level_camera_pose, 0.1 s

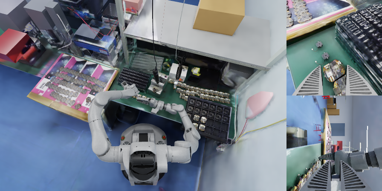R -53 1290 625, -95 1 30, -1 -100 0, 24. L -199 1373 750, -34 85 40, 77 0 64, 66. Camera 1406, 0 89 46, 100 1 0
R487823406405501530499400500024 L450843438466585540577500564066

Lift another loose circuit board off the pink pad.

R487823406405501530499400500025 L447837437468586540578500562066
